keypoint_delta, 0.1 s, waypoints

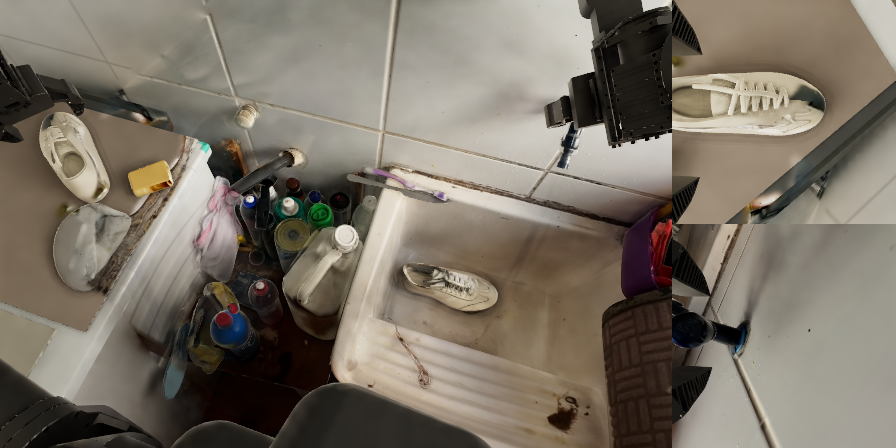R 328 439 391, 30 79 54, 93 -36 1, 57. L -511 605 505, -19 94 28, 83 0 56, 93. Camera 751, 0 89 45, 100 0 0

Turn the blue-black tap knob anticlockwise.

R500500501505499500496502500 L491497503508499502499500500
